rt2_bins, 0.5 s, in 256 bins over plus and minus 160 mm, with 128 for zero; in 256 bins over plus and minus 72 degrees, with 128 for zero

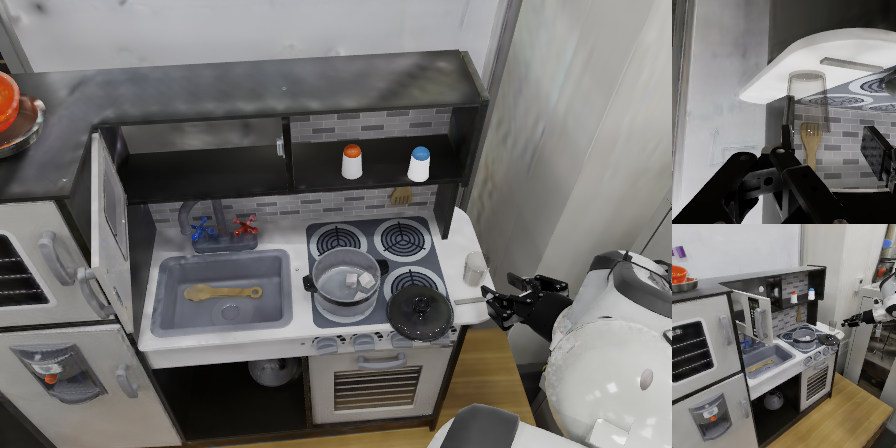R 654 -389 69, 86 26 -45, -30 95 -2, 54. Camera 142 0 858, 66 -13 -74, -18 -98 0

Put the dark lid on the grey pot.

0 126 176 139 121 149 136 100
